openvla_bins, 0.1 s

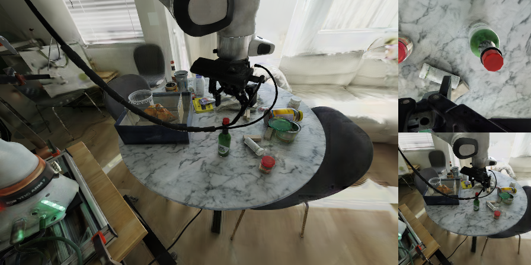R 99 -73 489, 7 72 69, -75 -42 51, 84. Camera 494, -5 -73 -68

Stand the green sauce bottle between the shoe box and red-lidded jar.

128 128 128 128 128 127 255
